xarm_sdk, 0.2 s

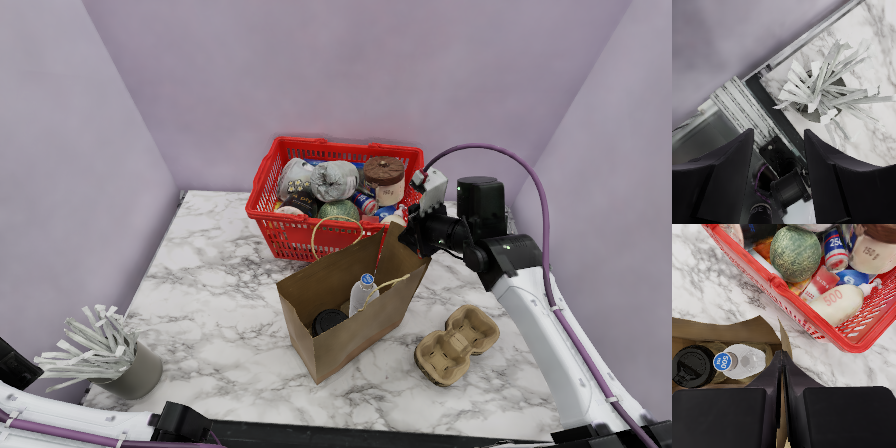R 387 -145 296, 64 58 -50, 65 -76 -6, 2. L 74 478 280, 46 49 -74, 80 -59 10, 50. Camera -42 -24 833, 64 3 -76, 5 -100 1
right.set_servo_cartesian([386.8, -145.2, 296.1, -173.5, -59.8, 34.7])
right.set_gripper_position(17)
left.set_servo_cartesian([73.6, 477.9, 280.5, 172.1, -41.3, 58.9])
left.set_gripper_position(490)

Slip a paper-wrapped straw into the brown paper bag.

right.set_servo_cartesian([386.6, -145.2, 296.2, -173.6, -59.8, 34.8])
right.set_gripper_position(0)
left.set_servo_cartesian([69.8, 490.4, 268.9, 158.7, -43.3, 77.6])
left.set_gripper_position(491)
